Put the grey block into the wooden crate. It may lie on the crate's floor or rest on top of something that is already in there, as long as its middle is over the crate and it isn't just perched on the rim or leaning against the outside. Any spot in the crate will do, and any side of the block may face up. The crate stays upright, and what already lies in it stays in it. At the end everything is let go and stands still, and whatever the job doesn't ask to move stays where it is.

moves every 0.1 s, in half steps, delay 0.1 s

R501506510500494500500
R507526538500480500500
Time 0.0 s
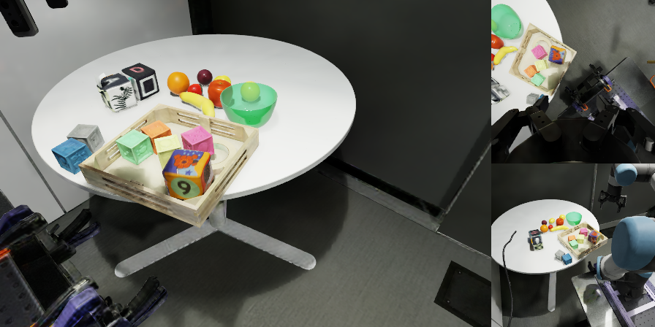C542 R442530340503600502510502401085

R510558583499458502500
R502600635497434501500
R481646686496408503500
R478628659497422501500
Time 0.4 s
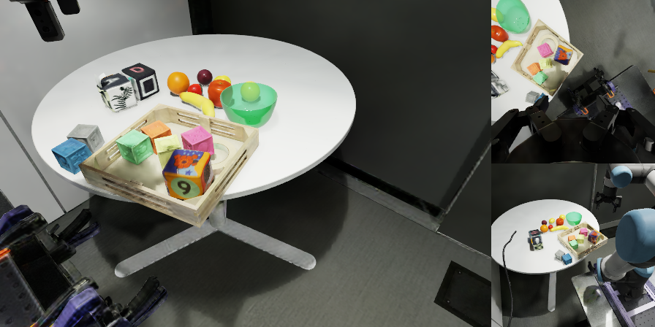C542 R443539354502600503534502406085

R445660684496408503500
R403692700496396503500
R410660661497416501500
R369690670496404500500
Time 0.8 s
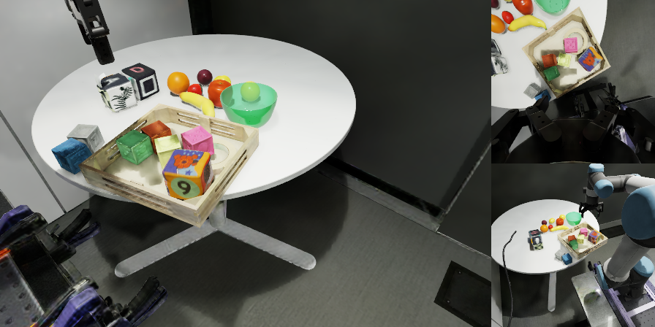C542 R437556374501600502564501423085

R392644619497428501500
R354672623496416500500
R323690616495410502500
R349656589496426500500
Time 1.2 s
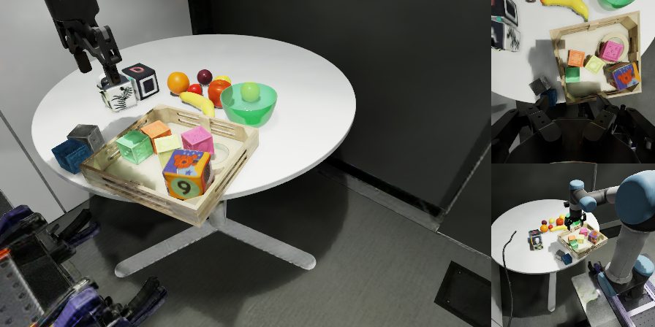C542 R422575391501600502586500449085

R335662577496426500500
R343646554497432501500
R366622537497444501500
R403590520497460501500
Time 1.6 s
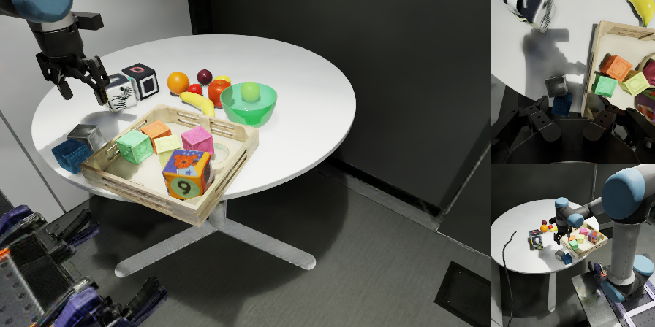C542 R401594401500600501598500479085

R439558508497476501500
R465534501497488501500
R481520497497494501500
R491512495
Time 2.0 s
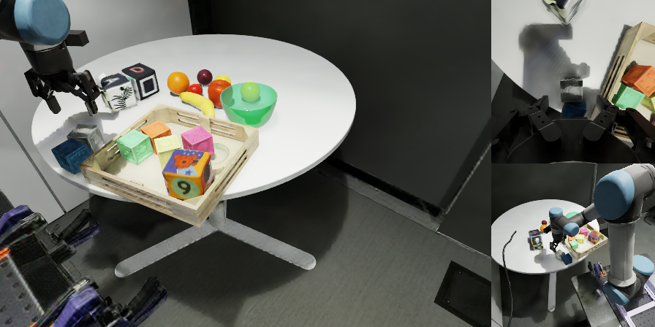C542 R396599402500600501599500487085

R494508494
R496506495
R497504496
hold
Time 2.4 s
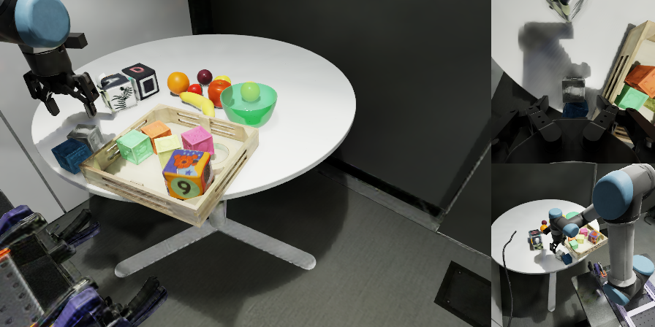C542 R395600402500600500599500487085

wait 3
R503510499
R504522500500498500500
R505534498
R507542499500496500500
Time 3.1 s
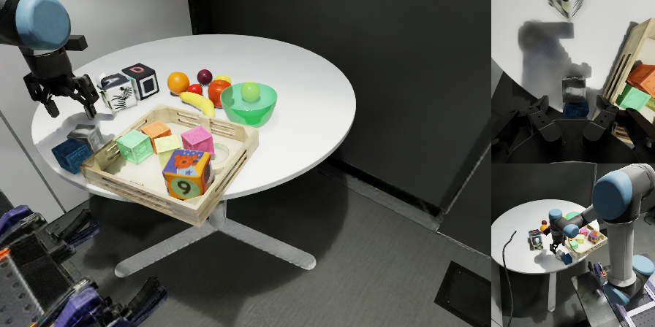C542 R395602402500600499599500488085

R507546499502494501500
R506538501
R506538501
R504540502
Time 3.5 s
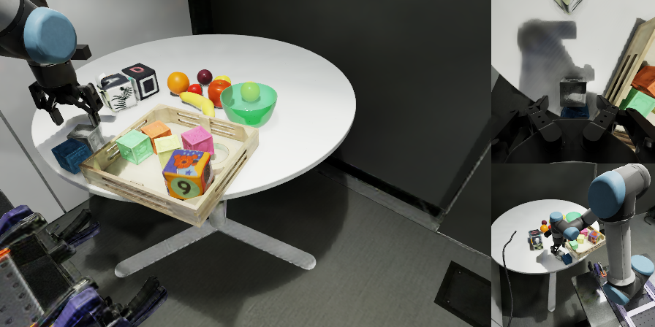C542 R396608401500600500600500490085

R504542502
R502546501
R502548501
R502548501
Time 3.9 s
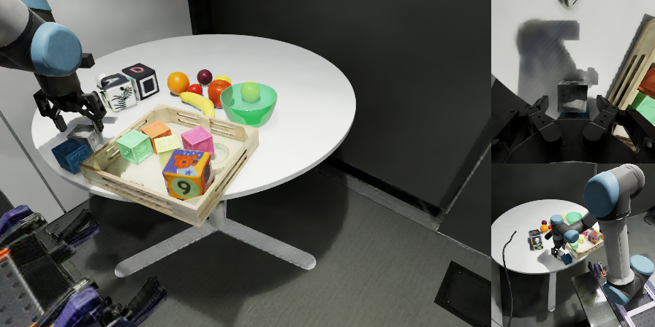C542 R396613401500600500600500490085

R501542503
R501534503
R501528503
R501518503500500500460
